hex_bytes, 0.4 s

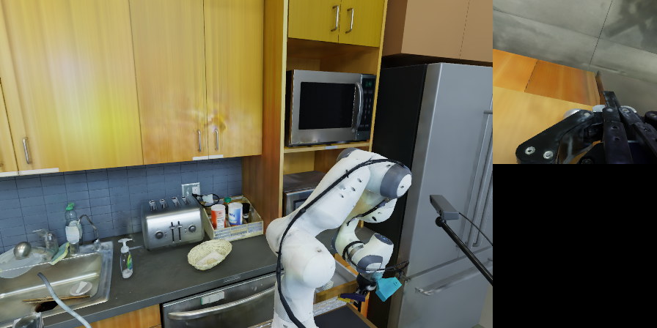R 471 843 981, -15 98 16, -79 -2 -62, 1. Camera 899, 0 23 97, 100 0 0

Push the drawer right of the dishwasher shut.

56C74F89182B6AB874FFF
